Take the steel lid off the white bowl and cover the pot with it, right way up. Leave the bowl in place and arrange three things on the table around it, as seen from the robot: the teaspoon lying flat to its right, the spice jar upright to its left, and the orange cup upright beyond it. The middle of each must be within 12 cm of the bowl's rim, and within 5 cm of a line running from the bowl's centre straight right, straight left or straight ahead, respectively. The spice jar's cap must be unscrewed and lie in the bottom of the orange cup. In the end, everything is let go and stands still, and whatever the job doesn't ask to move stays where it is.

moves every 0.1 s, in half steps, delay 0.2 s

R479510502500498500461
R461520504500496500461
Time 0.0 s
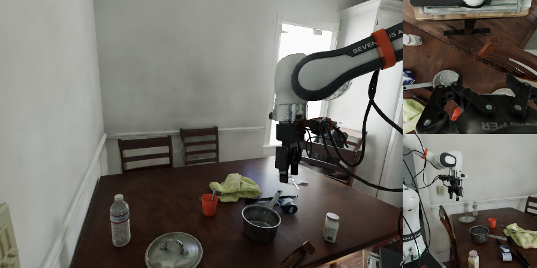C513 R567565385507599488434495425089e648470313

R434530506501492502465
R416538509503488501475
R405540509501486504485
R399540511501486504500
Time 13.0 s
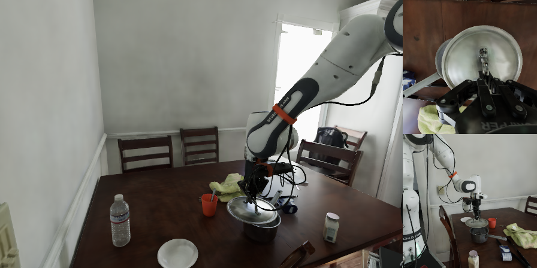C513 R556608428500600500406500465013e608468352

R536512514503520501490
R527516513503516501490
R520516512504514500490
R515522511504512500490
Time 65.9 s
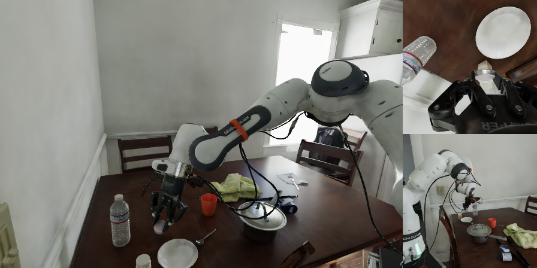C513 R472613396477596481587512453043e593500393

R545534598555486470490
R546538596553486471490
R546540596553488471490
R546542596551488472490
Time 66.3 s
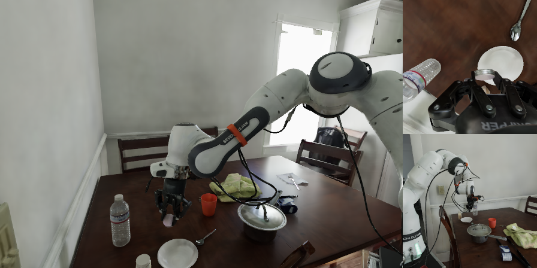C513 R476617409488599506592513463043e587497387

R547544593551488472490
R544546592551488472490
R544548592551488472490
R544550590551488472490
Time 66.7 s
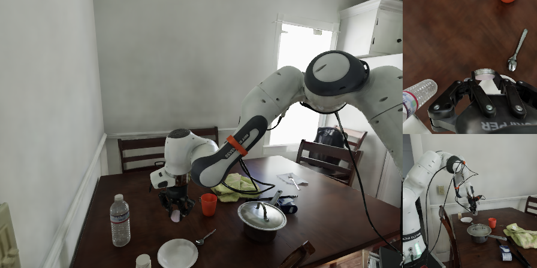C513 R482621423498595531595511472043e581496382

R543554588552488473490
R539558584550490474490
R535564579548490475490
R529568568541492478490
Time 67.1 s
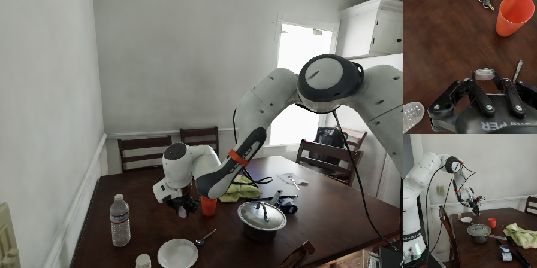C513 R487625435505584554598507481043e576498379

R524570562533494481490
R518570553524496484490
R516566545517498489490
R511558534512498491490
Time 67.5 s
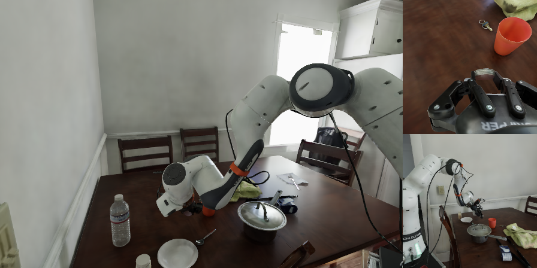C513 R490629442508575566599502485043e571502377

R509556524508500493490
R508556514506500493490
R506554510504500494490
R507554508504500494490
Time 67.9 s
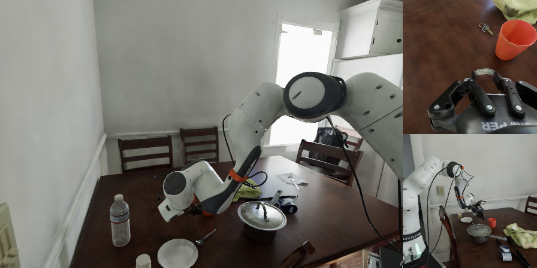C513 R491633445509573568599501486043e569505378

R507556508504500494490
R507554508505500496490
R509554507505500496490
R509554507505500496490
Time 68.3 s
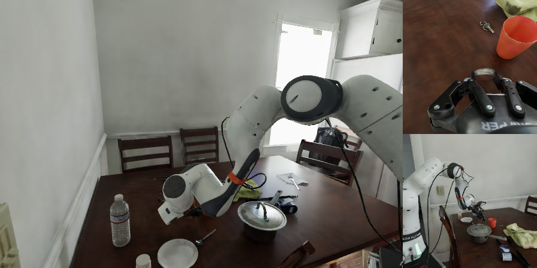C513 R491636445509572569599501486043e568507379

R508550505504500494490
R507544506
R507540506
R507538508
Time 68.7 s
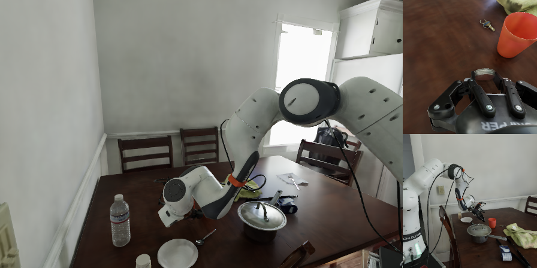C513 R491638445509572569599501486043e568508379

R509538507
R511538506
R508536505
R505526502
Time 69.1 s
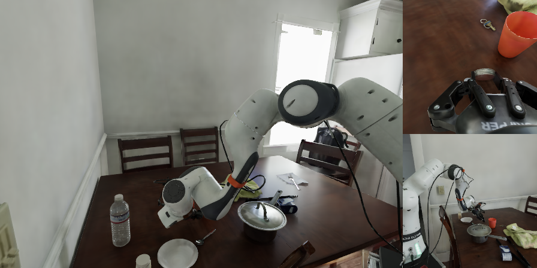C513 R491639446510571569599500486043e567510379

R501512502
R499508503
R499508503
R499508503
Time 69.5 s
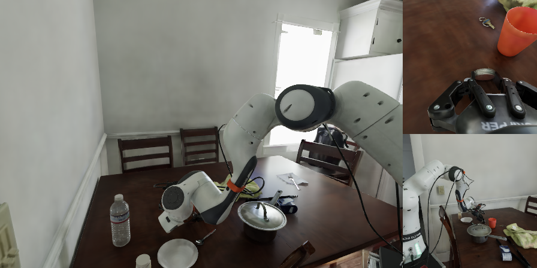C513 R492641446511570571599499486043e566512379

R501508502
R501508502
R501508502
R501508502
R501508502
R501508502
R501508502
R501508502496500501533
R501508502496500501533
R501508502496500501533
R500506500497500503524
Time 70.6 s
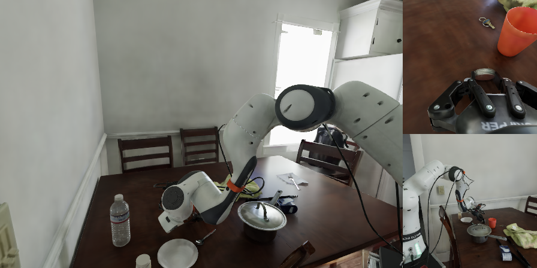C513 R492642446511570570599499485056e566512380

R497498499499500503515
R497492497499498503505
R497490497
R499492496
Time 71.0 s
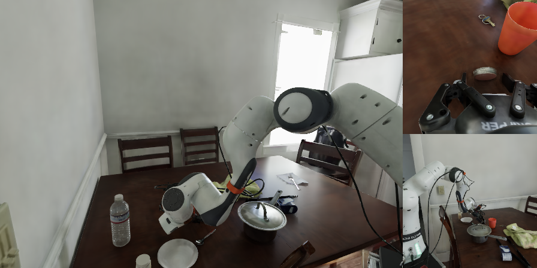C513 R492643447511571570599499485076e566513380

R501492497
R504492499
R504492499
R505494496
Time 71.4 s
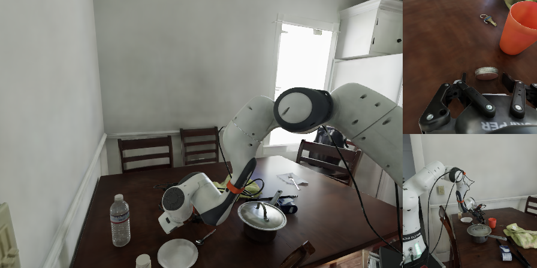C513 R491643447510571570599500486076e566513380

R505496496
R507492495498504501500
R507486495495510504500
R507480495492520507500
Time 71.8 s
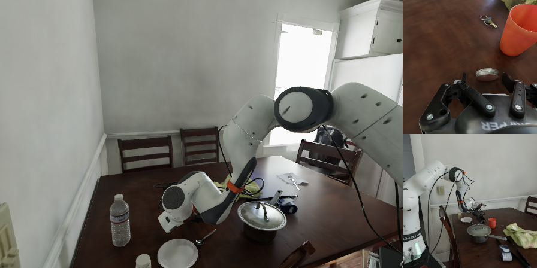C513 R491642447510571570599500485076e566512380

R506478493487528511500
R505478492485538517500
R504480494484544519500
R504482494484550519500
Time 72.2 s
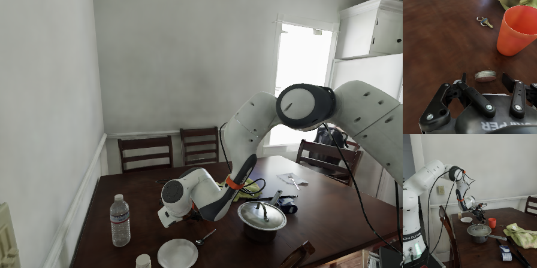C513 R492639447513574566597505476076e568511381

R503486497482552520500
R502488495482552520500
R502490495481552518500
R502492495481554518500
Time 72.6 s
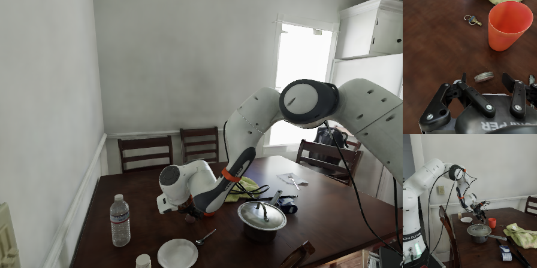C513 R492636446517581556588513454076e570509382

R502492495481554518500
R502494493481554518500
R501498491481554518500
R501500491479552517500
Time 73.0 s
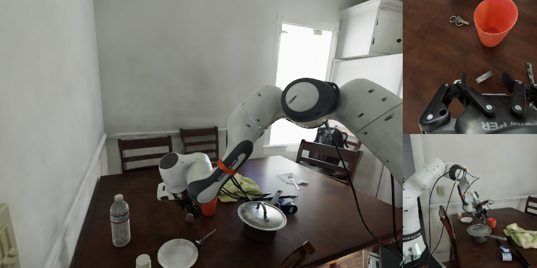C513 R492634447520588544572518433076e572509384

R500502489479552517500
R498506490479552517500
R498508490478552519500
R496512489478552519500
